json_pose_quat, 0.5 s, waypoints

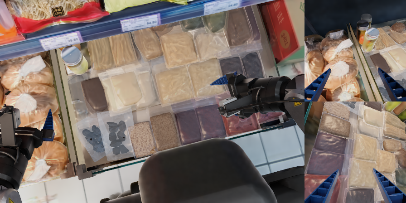R 277 -217 140, 25 53 -81, 92 13 37, 72. L 342 312 214, 79 -22 -57, -28 -96 -2, 101. Camera 142 19 1099, 17 -4 -98, -24 -97 0
{"right": {"position": [0.277, -0.217, 0.140], "rotation": [0.068, -0.587, -0.748, -0.302], "gripper": 0.072}, "left": {"position": [0.342, 0.312, 0.214], "rotation": [0.059, 0.878, -0.131, 0.457], "gripper": 0.101}}

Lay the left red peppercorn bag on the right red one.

{"right": {"position": [0.241, -0.160, 0.093], "rotation": [0.058, -0.257, -0.956, -0.131], "gripper": 0.071}}
